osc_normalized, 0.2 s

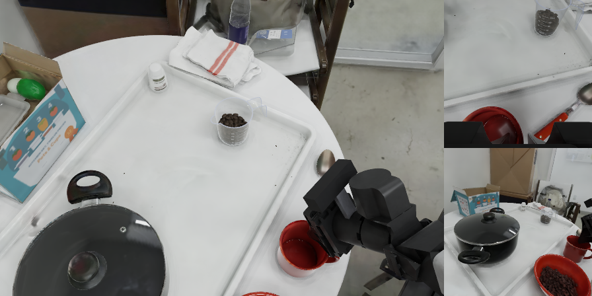R 251 -104 73, 68 -15 -72, -21 -98 1, 25. Camera 268 206 776, 27 -45 -85, -85 -52 0

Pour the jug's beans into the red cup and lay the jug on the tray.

[0.022, -0.032, 0.110, -0.018, -0.047, -0.085, 0.32]
